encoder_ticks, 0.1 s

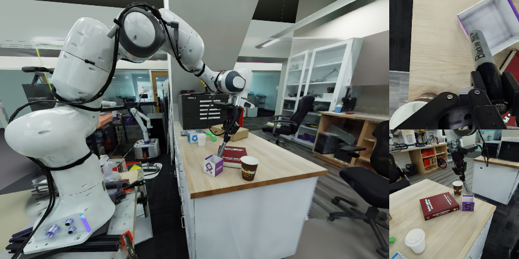R joints -4 28 11 -91 -3 105 14, 615 68 213, -25 1 -97, 12 99 -2, 22. Camera 214 -476 455, 35 89 -28, 93 -37 -2
2004,2363,2175,1018,2020,3239,2212,22

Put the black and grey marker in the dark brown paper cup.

2002,2333,2184,1019,1965,3257,2093,0
